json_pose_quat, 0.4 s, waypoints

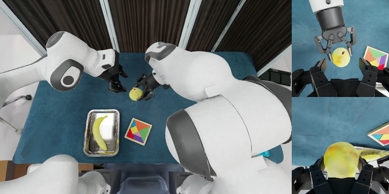R 459 48 119, -25 69 -68, -94 -35 -1, 62. L 452 96 246, 3 -53 -85, -100 -7 0, 65. Camera 104 -12 877, 40 1 -92, 3 -100 0
{"right": {"position": [0.459, 0.048, 0.119], "rotation": [0.232, -0.753, 0.523, 0.327], "gripper": 0.062}, "left": {"position": [0.452, 0.096, 0.246], "rotation": [0.191, 0.702, -0.656, 0.202], "gripper": 0.065}}

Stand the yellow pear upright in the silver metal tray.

{"right": {"position": [0.458, 0.049, 0.135], "rotation": [0.233, -0.742, 0.533, 0.334], "gripper": 0.022}, "left": {"position": [0.452, 0.097, 0.247]}}
